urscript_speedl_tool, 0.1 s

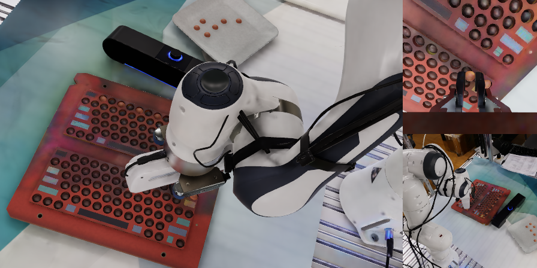R 80 691 263, 0 100 -2, 94 1 34, 14. Camera 733, 15 87 48, 98 -18 0

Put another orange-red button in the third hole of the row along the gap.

speedl(in_tool([0.005, -0.015, 0.015, 0.00, 0.00, 0.00]), a=5)
rq_move(224)
